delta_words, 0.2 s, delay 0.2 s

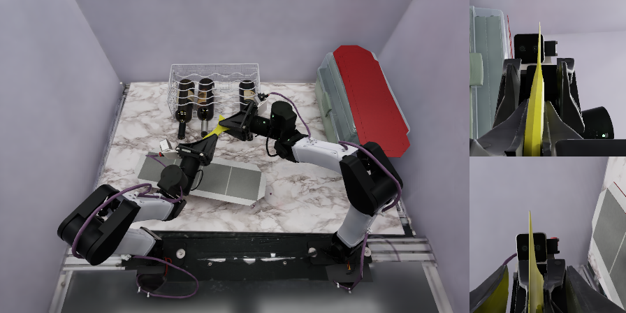R -31 626 470, -91 7 42, 13 98 12, 38. L -72 636 423, 30 -16 94, -12 -98 -13, 7. Camera 852, 0 87 49, 100 0 0

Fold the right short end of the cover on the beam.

R right 47 down 4 near 26 tipnear 1 open 1 L left 2 down 1 away 1 tipaway 0 close 7
